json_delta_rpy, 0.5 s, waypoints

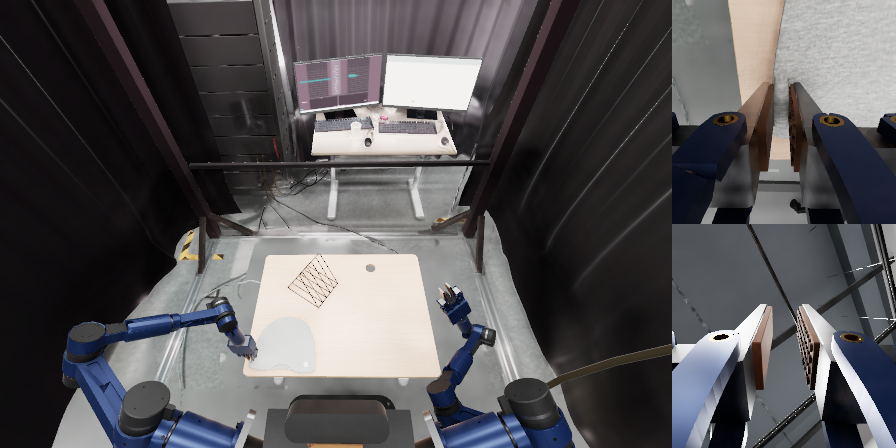R 388 -335 452, 4 46 89, -46 80 -39, 16. L 325 367 30, 1 0 -100, -3 -100 0, 8. Camera -90 -15 1304, 67 2 -75, 1 -100 -2

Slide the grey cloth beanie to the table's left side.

{"right": {"position": {"x": 2.2, "y": 0.3, "z": -1.6}, "rotation": {"roll": 3.2, "pitch": 0.3, "yaw": 1.6}}, "left": {"position": {"x": -1.3, "y": 4.2, "z": -2.2}, "rotation": {"roll": 0.0, "pitch": 0.0, "yaw": 0.5}, "grip": 0.00}}
